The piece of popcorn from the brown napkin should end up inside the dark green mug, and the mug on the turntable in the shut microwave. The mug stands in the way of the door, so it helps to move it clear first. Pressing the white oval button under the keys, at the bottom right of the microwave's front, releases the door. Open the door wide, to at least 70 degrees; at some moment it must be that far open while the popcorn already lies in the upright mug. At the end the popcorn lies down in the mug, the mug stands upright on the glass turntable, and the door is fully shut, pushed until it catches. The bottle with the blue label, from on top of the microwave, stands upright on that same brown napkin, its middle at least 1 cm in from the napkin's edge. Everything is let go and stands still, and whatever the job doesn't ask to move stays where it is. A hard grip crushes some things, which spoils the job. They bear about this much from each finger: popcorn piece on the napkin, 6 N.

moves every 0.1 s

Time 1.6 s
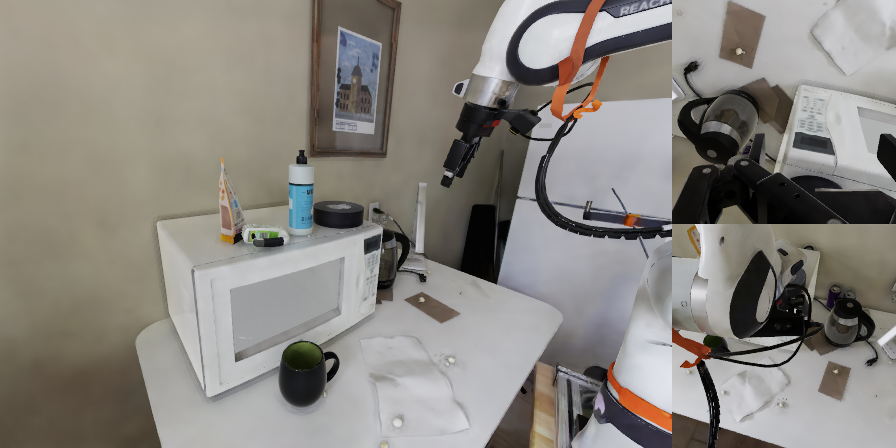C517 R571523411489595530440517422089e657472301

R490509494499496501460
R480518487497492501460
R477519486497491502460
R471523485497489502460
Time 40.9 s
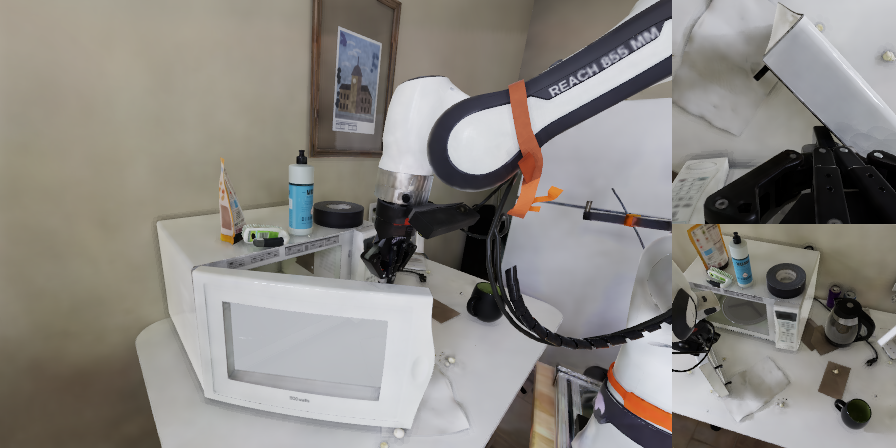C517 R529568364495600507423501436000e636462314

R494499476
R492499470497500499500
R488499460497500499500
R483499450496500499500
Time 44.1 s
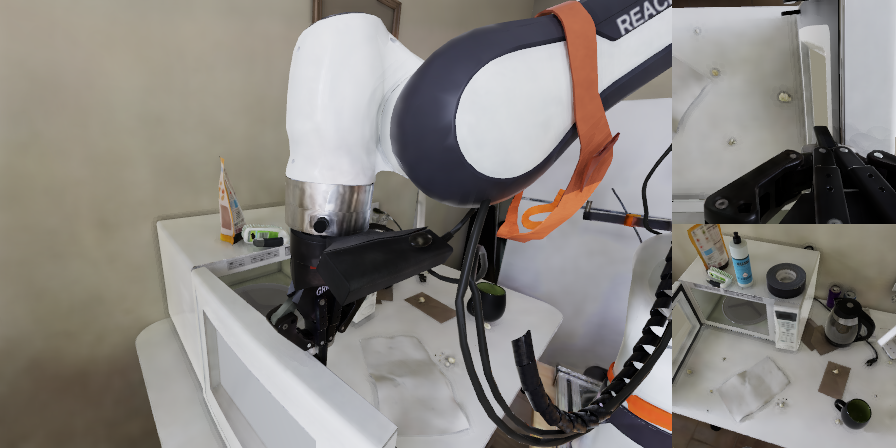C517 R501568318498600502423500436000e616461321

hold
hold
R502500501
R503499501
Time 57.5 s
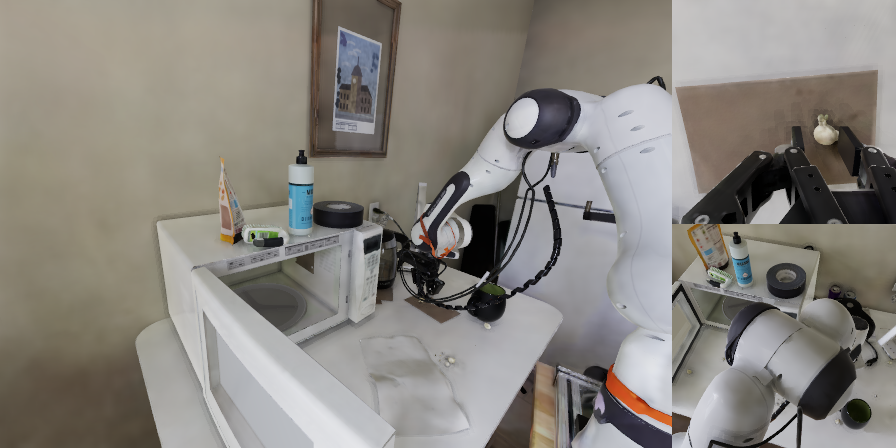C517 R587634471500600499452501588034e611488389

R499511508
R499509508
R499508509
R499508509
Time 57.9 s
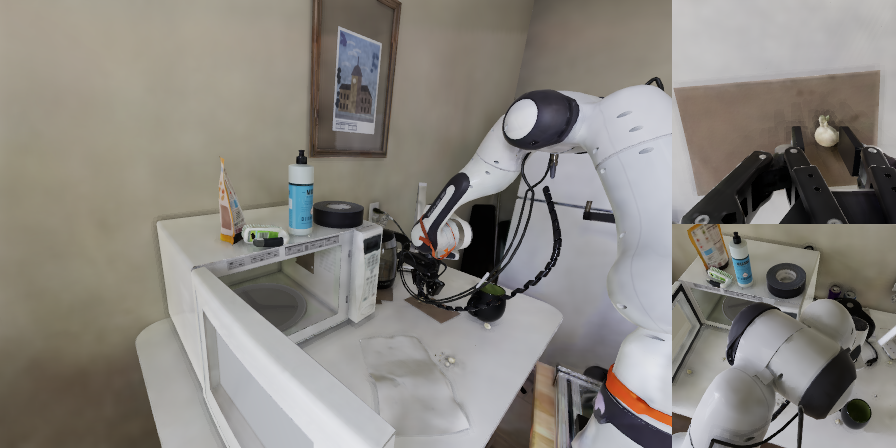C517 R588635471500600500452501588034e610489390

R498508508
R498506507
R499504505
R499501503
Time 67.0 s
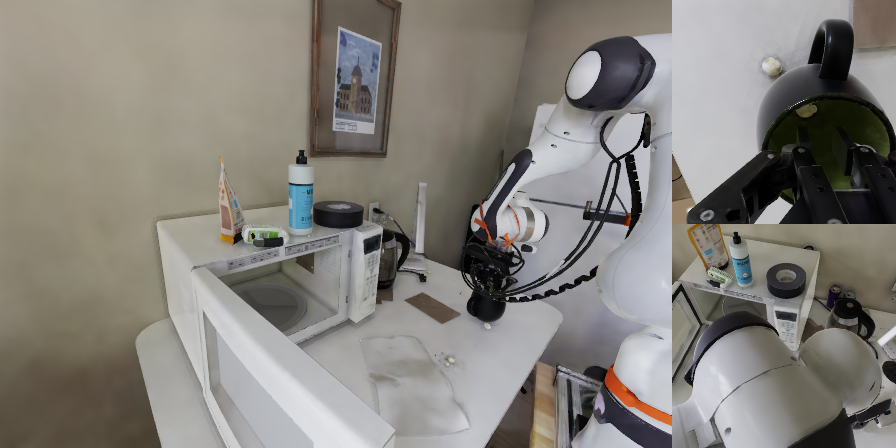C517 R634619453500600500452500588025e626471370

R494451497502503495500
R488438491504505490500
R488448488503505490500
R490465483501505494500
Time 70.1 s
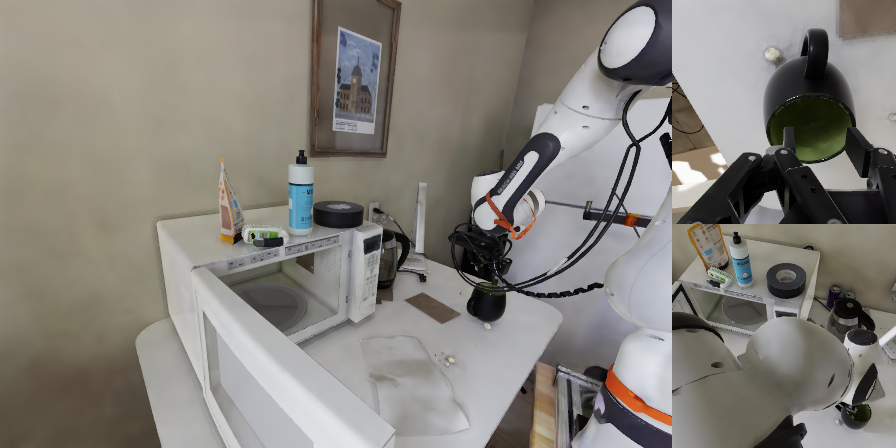C517 R628603451526596510457503590049e623464356

R468512486512502481506
R473514486512502480500
R482518488511503479500
R487521490510504479500
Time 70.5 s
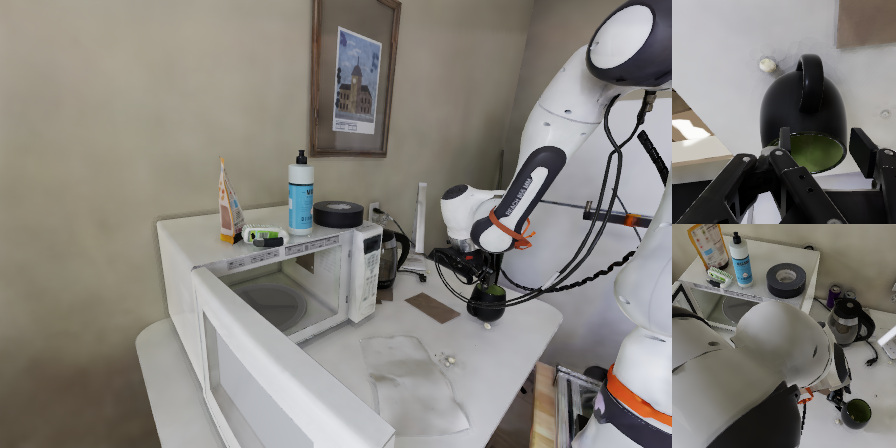C517 R620607447546586521458500591052e618466359

R492525494510504478500
R495528499510503477500
R496522503507502484500
R500522506505502489500
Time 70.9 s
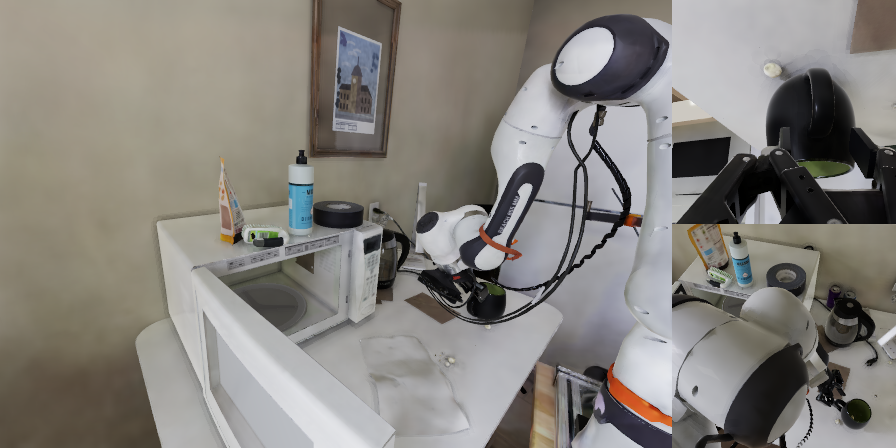C517 R618614445563573527460500592052e610470366

R506518507503501492500
R510516507503501493500
R509514505502501494500
R507513503502501495500
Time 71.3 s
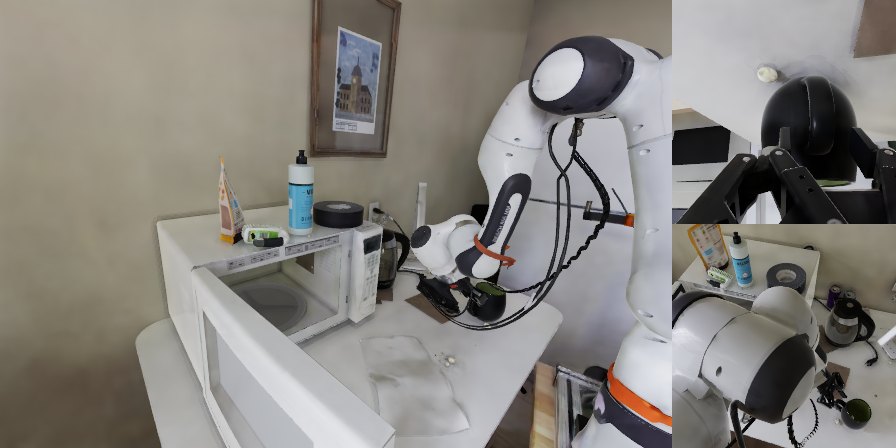C517 R621619447568568529461500592052e606474372

R506511502502501495500
R505510502501500496500
R505509501501500496500
R505509501501500496500
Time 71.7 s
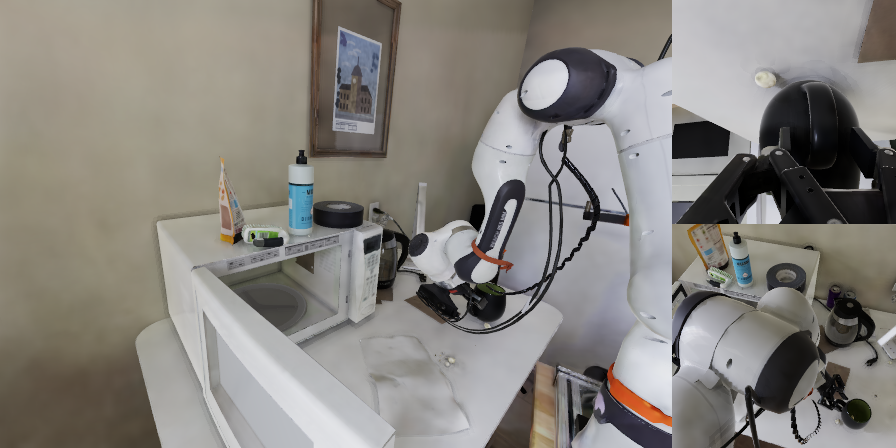C517 R622621448570565530461500592052e604477374

R504507500501500497500
R502505500
R501502499e492503500
Re493502499
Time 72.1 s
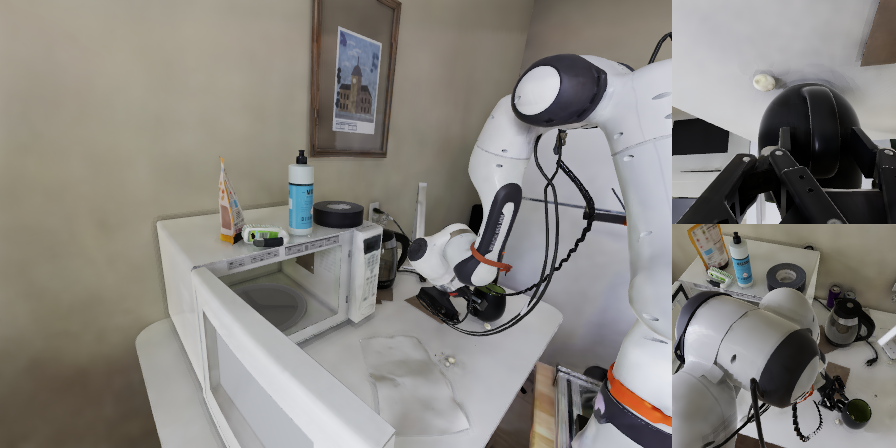C517 R623622449572563531461500592052e603478376

hold
R500501497
R500502497
R501502497
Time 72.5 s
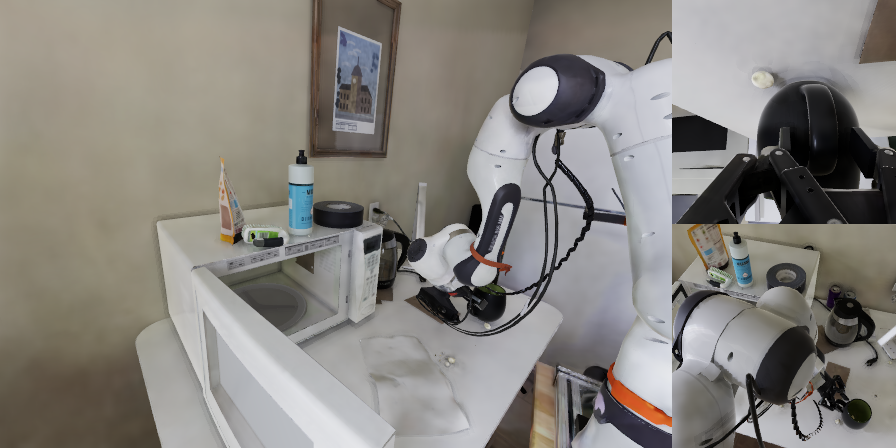C517 R623622449572562531460499592052e602478375

R500502497
R500502497
R499502497
R499502498
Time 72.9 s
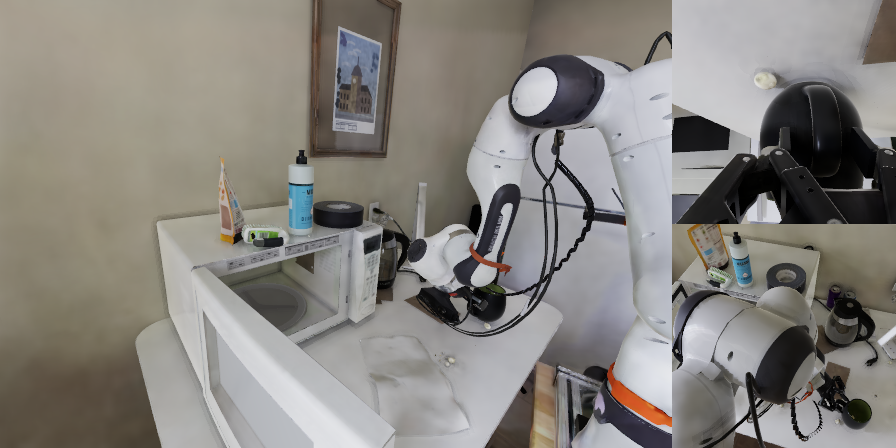C517 R623622448572562531461500592052e602478375

R499501499
hold
hold
hold
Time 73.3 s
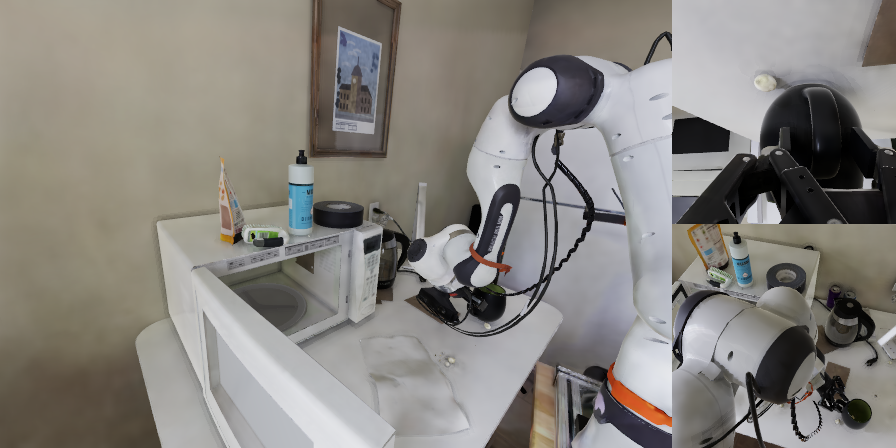C517 R623623448572563530461500592052e602479375

R500500499499500500460
R500500499499500500460
R500500499499500500460
R501499500500500499461
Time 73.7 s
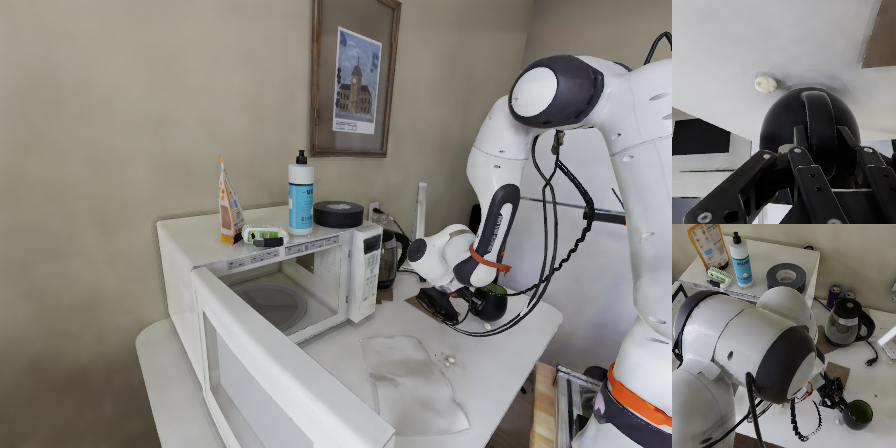C517 R623623448572563530462500592030e602479375

R501499500500500499471
R501499500500500499480
R501499500500500499482
R501499500500500499482
R501499500500500499482
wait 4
R501488500
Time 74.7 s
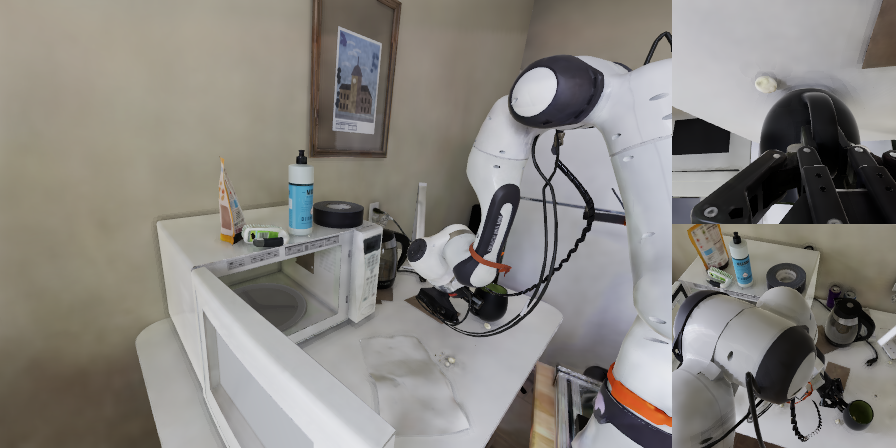C517 R623623448572563530461500592019e602478375

R501477500
R501461500
R500445501
R500449500
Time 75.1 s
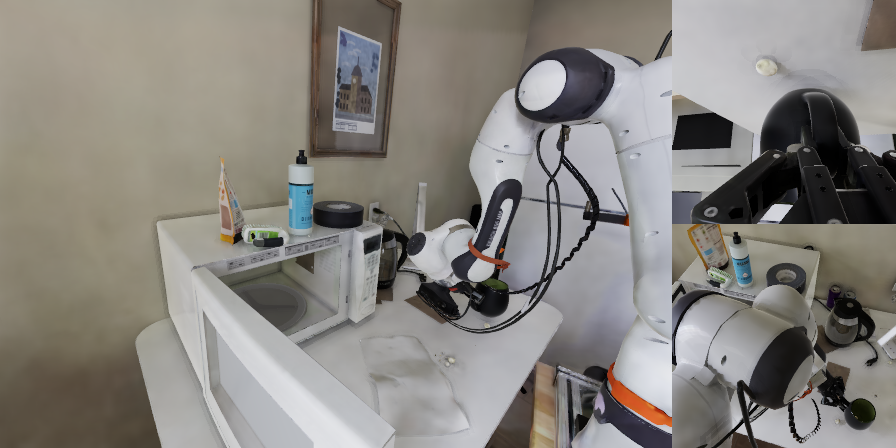C517 R623617449572563529462502592019e603476373

R499460498
R500474496
R501483495
R501487496
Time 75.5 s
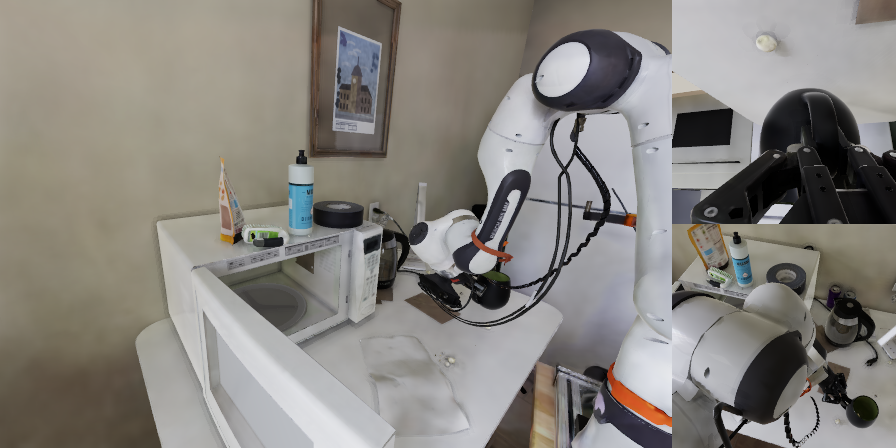C517 R623612448572563529462501592019e606472368

R500488498
R499488499
R498490500
R499494500
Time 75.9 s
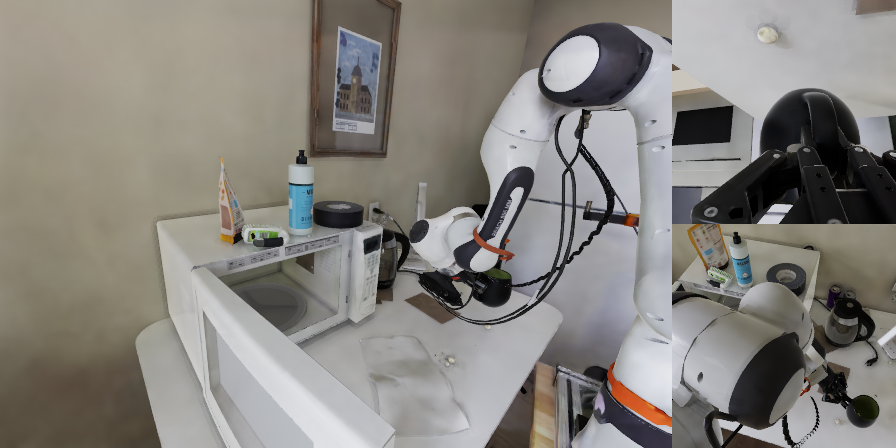C517 R623609448572562530462500592019e607471367

R500497500
R500500500
hold
R500502501
R500502501
R490502490500496500490
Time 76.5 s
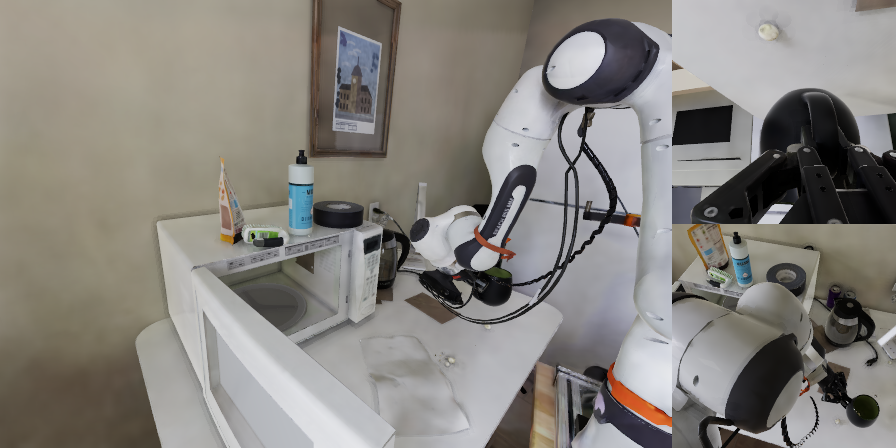C517 R623609448572562530461500592019e607471365

R480501479500492500490
R480500480500492500490
R476497475501489500490
R474494473503488500490
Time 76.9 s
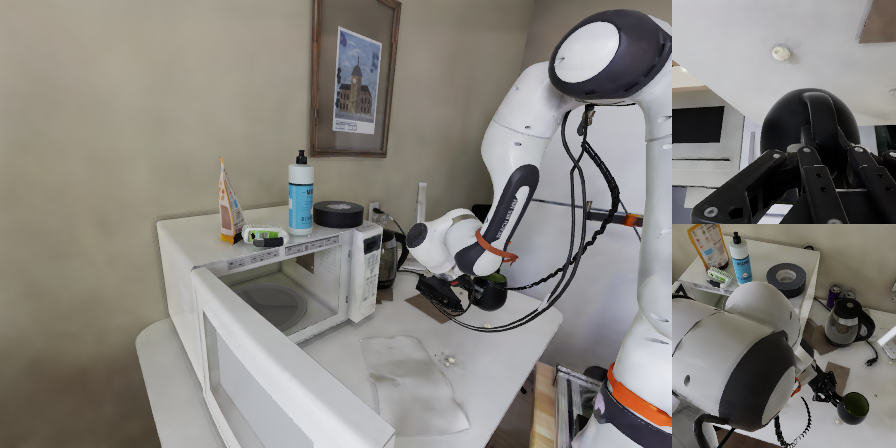C517 R617610442570563533455503589019e606470363

R472494469503487500490
R478494475503490501490
R477494474504490501490
R476493474504489501490
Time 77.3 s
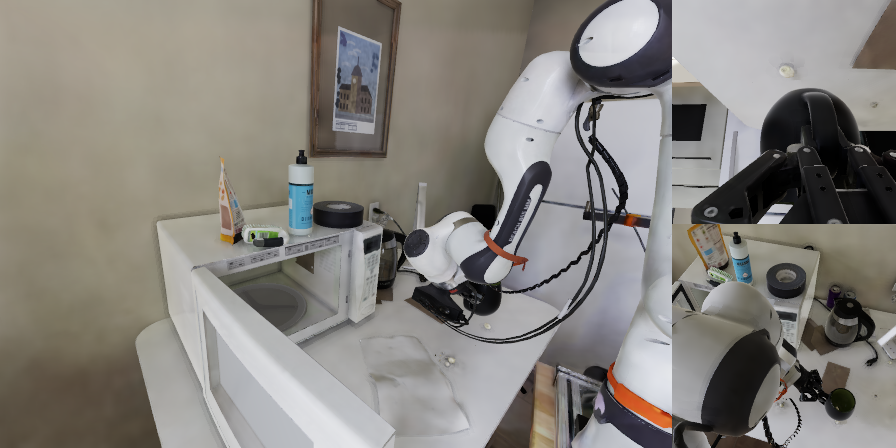C517 R608609432565563542444503583019e607467357

R472494470504487501490
R477494476503489501490
R476494475503489501490
R474494475503488501490
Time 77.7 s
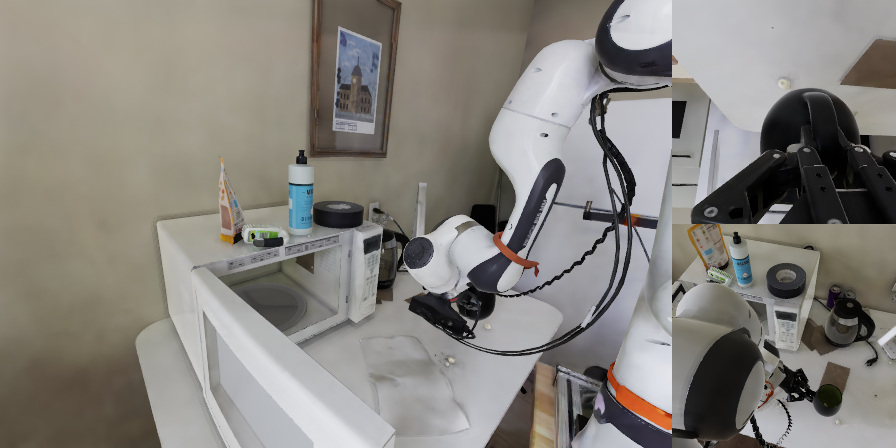C517 R600609423560563550435503576019e607465351

R470494471503487501490
R475495477503490501490
R473495477503489502490
R470495477503488502490
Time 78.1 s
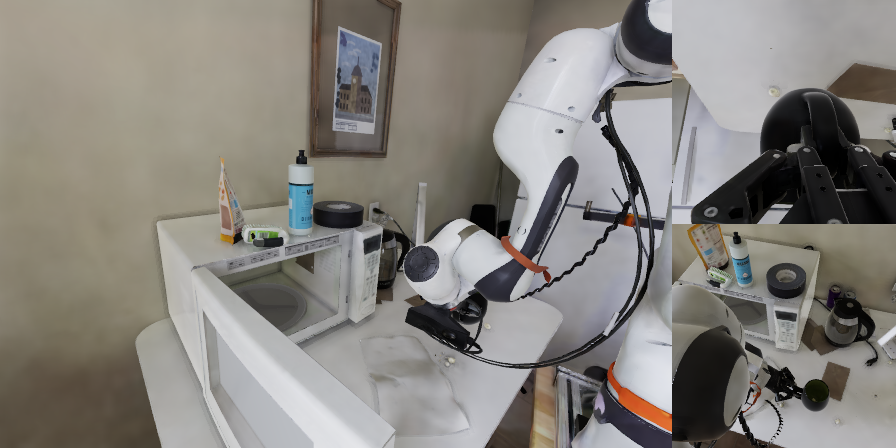C517 R592608415554562557426503567019e607464346

R466495474503487502490
R472496479503490502490
R470496480503489502490
R467496480502489502490
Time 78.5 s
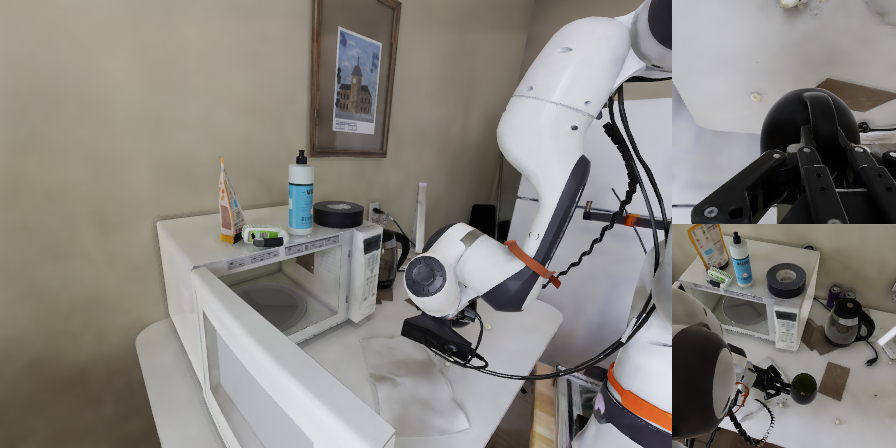C517 R583607409546561564418502557019e606463342

R461496477502487502490
R469497482501490502490
R467497482501489502490
R464496483501488502490
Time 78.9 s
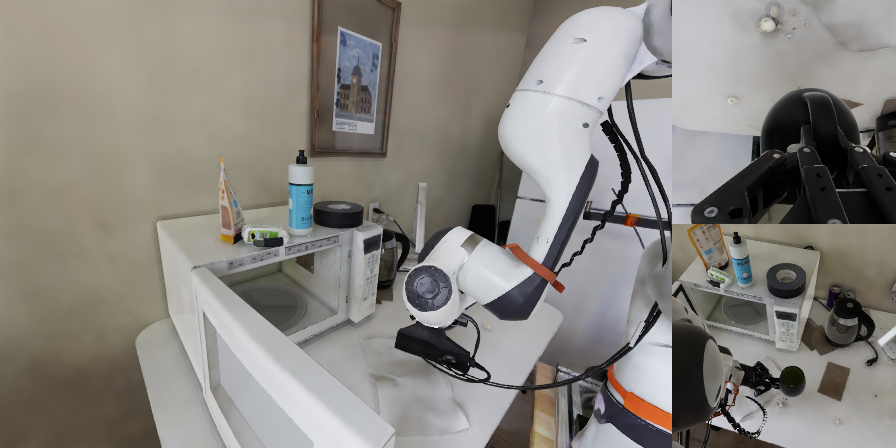C517 R573607403537561570411501546019e606463340

R458496481501486502490
R464496486501489501490
R460496488501487501490
R456496489500486501490
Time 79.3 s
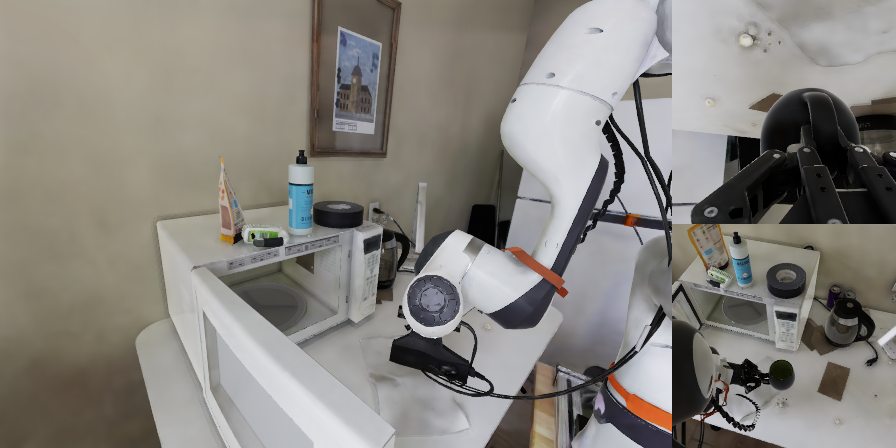C517 R564606397528561574406501535019e605463337

R450496488500484501490
R458498490500487501490
R456500489500487501490
R453501488499485501490
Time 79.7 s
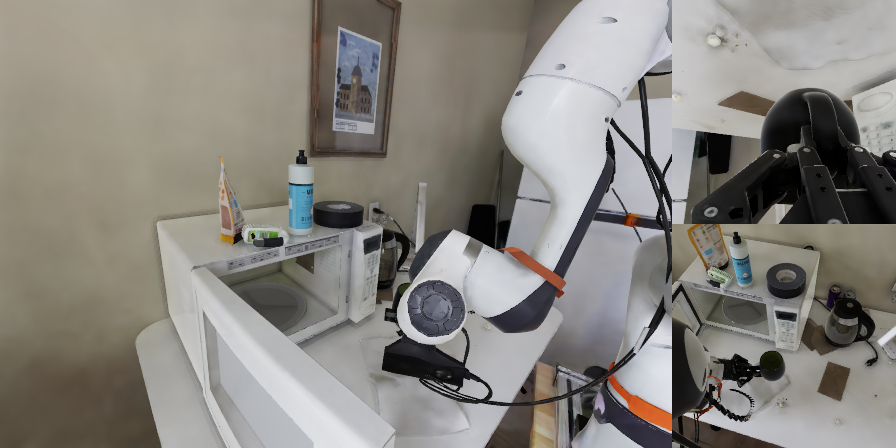C517 R553603393518560578402501522019e604463336

R447502485499483501490
R455505487498487501490
R453507487498486501490
R450508487497485501490
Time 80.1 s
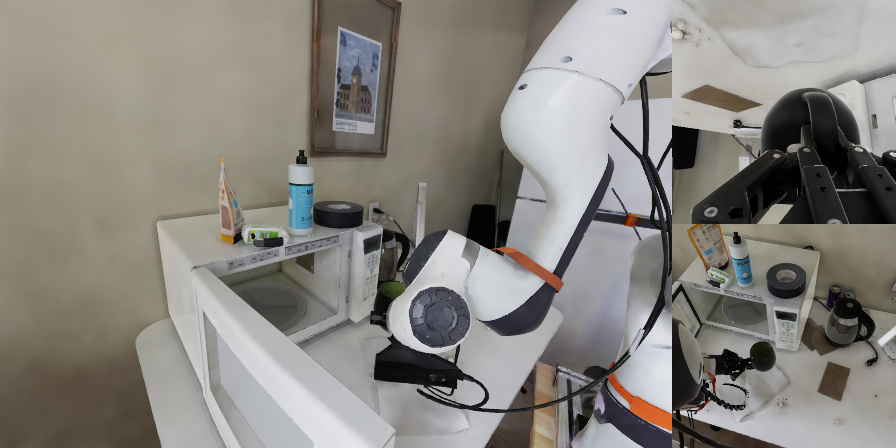C517 R542601390507559581400500508019e603463335

R444508486497483501490
R453509488496487501490
R451509489496486500490
R448509490496484500490
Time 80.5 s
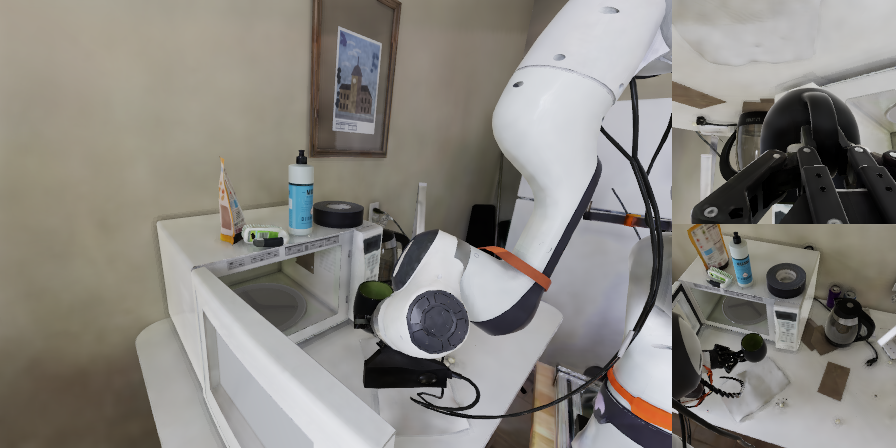C517 R531600387496559581400501495019e601464335

R442508489496482500490
R454509491496487501490
R453509492496486501490
R449509493496484500490
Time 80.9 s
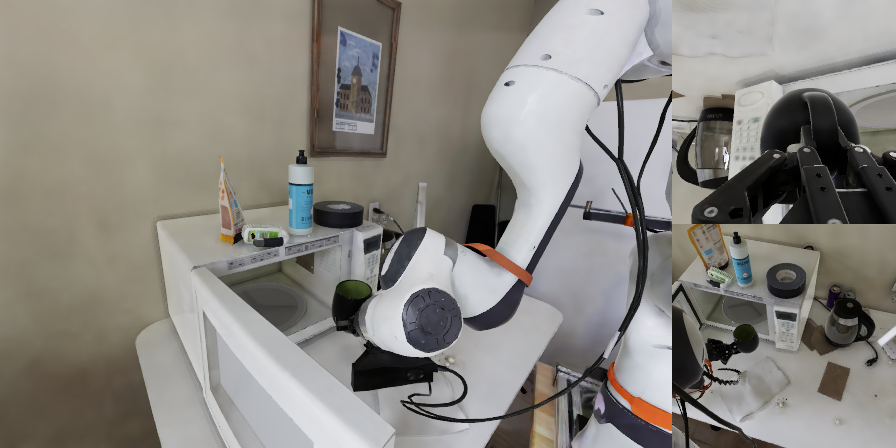C517 R519600385485559579402501480019e598465337

R443508493496482500490
R440509499496482500490
R440510505496483500490
R441512511496484500490
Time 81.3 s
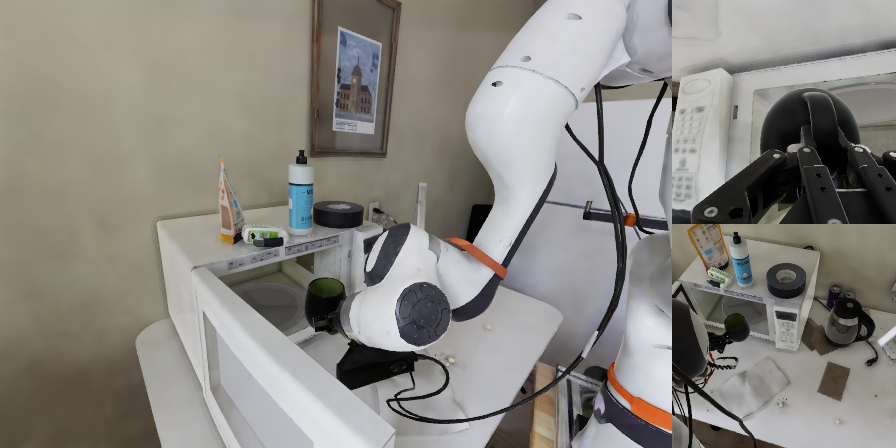C517 R504598385471558576407501464019e595466339

R454513510495488500490
R457515516495490499490
R457515521495491499490
R454515527495491500490
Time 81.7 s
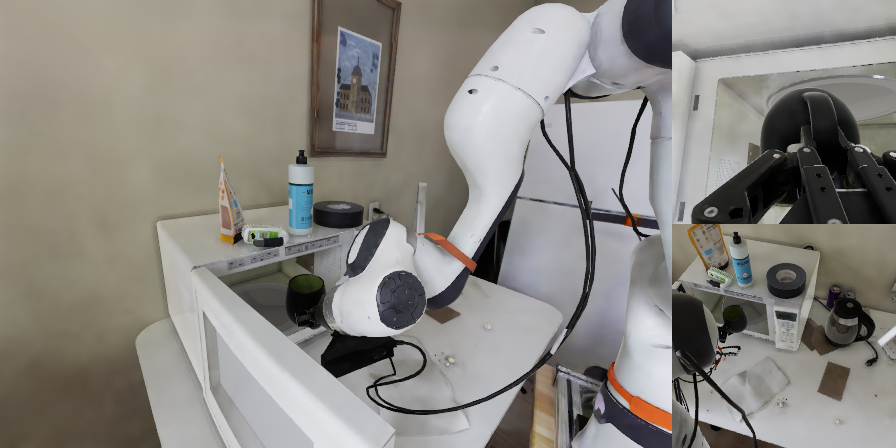C517 R494598389465558573410502456019e590469343

R461515523495493500490
R462517525495494500490
R461518527495495499490
R458518531495495500490
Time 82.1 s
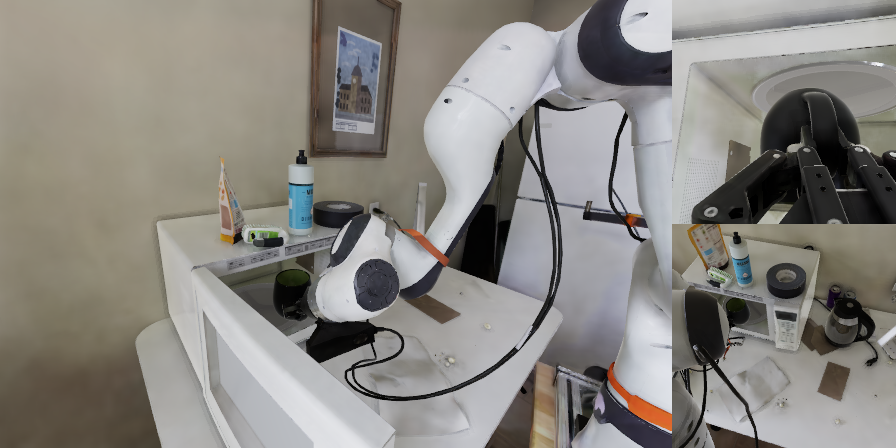C517 R485599397462558572412502452019e586473348

R464517525495495500490
R463518527495496500490
R463519529495496500490
R461519530496496500490
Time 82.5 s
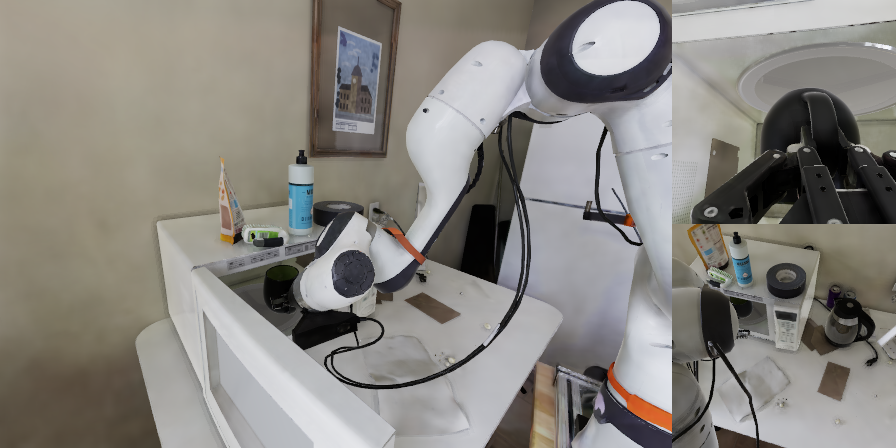C517 R478599404462559571413502451019e582476352

R465519527496496500490
R469522523496496500490
R473524518495497501490
R476524515495497501490
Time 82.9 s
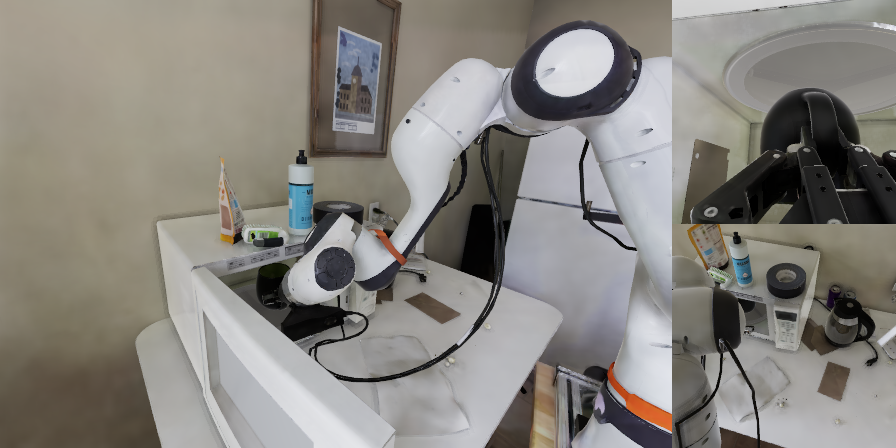C517 R471602412462559571413502451019e577482357

R478523513496497501490
R480521511496496501490
R482519509496496501490
R484518509496496501490
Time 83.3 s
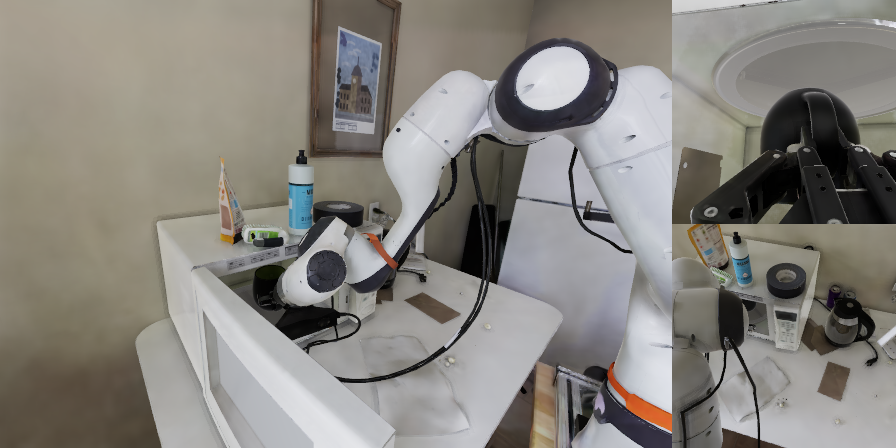C517 R467605415462559571413502451019e575485359

R485517509496497500490
R486517508496497500490
R487517507496497501490
R489516505496497501490
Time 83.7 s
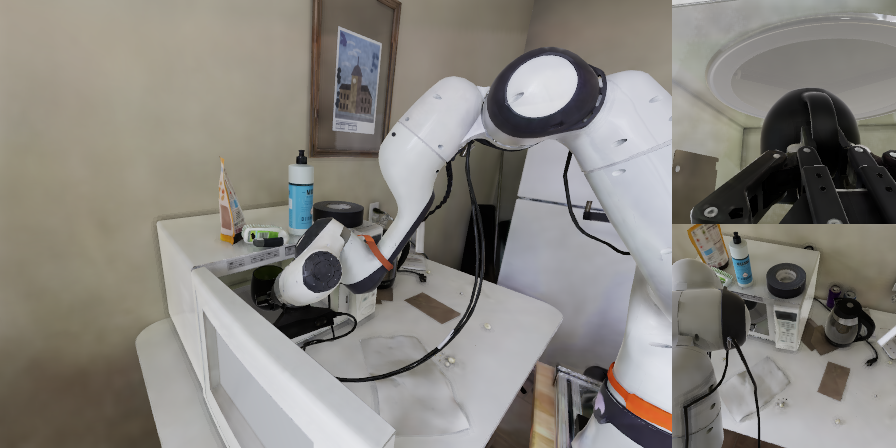C517 R466606417462559571413502451019e573487361

R491514503496497501490
R492513502496497501490
R492512502496497501490
R492512502496497501490
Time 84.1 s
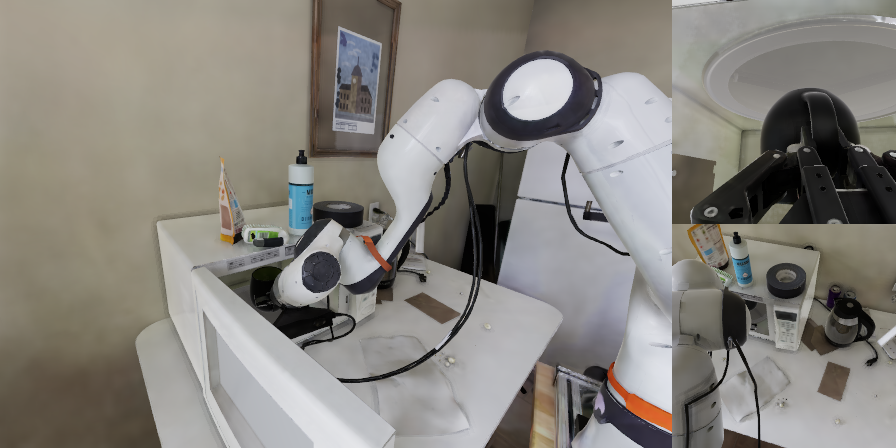C517 R465607417461560570413502450019e573488361

R493511502497497501490
R495508501
R497505500
R498501498
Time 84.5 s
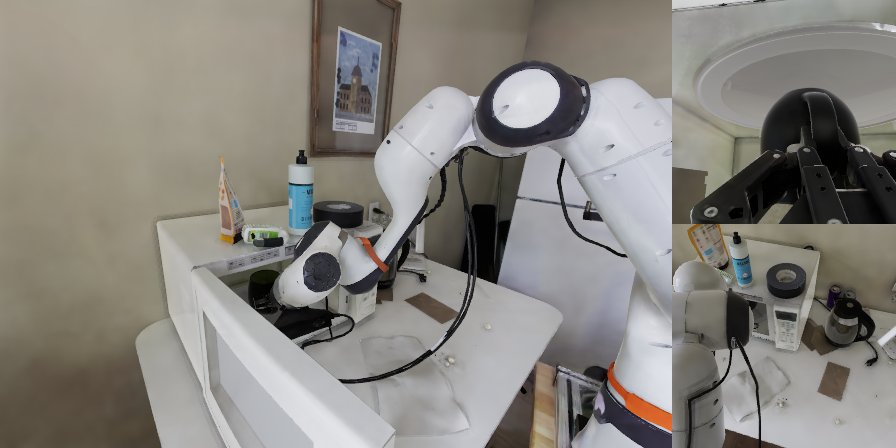C517 R463610418459561568415501448019e572490363

R500499497
R501499498
R501499498
R501499498
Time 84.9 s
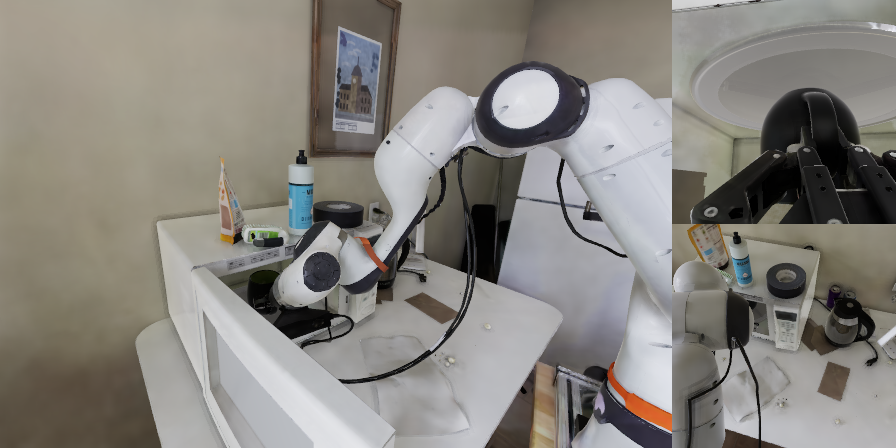C517 R463610418459561567415500448019e572490363

R501499498
R501499498
R501499498
R502499498
R502499499
R502499500
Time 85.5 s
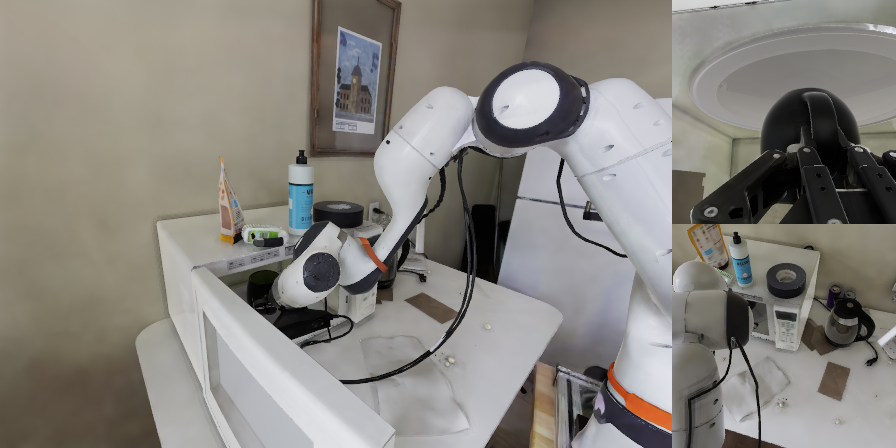C517 R463610417459561567415499448019e572490363

R503499500
R503499500
R503499500
R503499500
R503499500
R503499500
R503499500500501499528
R502499500500501499528
R502499501500501499528
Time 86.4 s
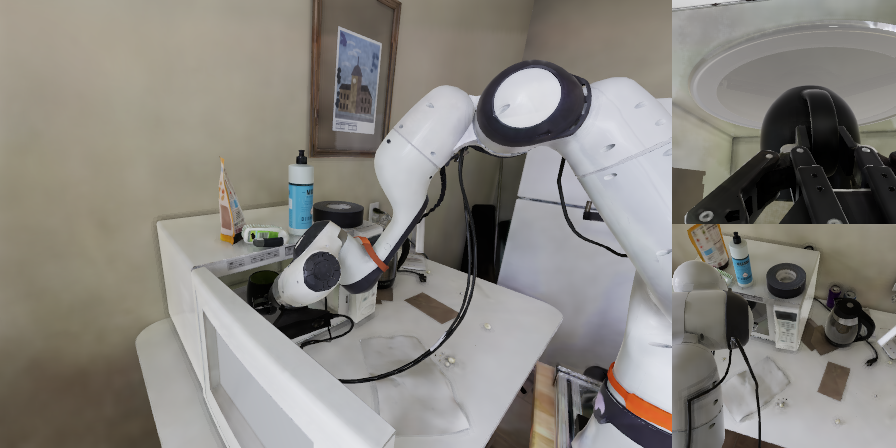C517 R463609417458561567415499448032e572490362

R502501500500501499519
R503504500500501499510
R503506500
R502505500
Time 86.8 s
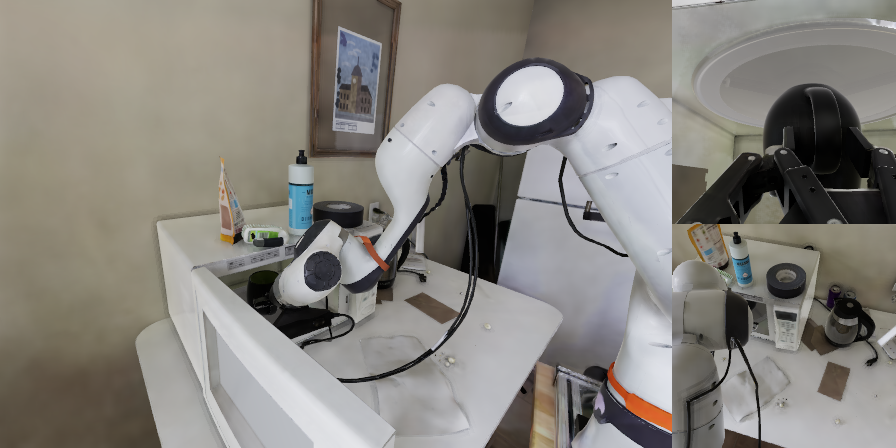C517 R464609417459561568414500448046e572489362

R500504500
R499502500
R498502500
R498502500
R498502500
R498502501
R506497489
R513491477
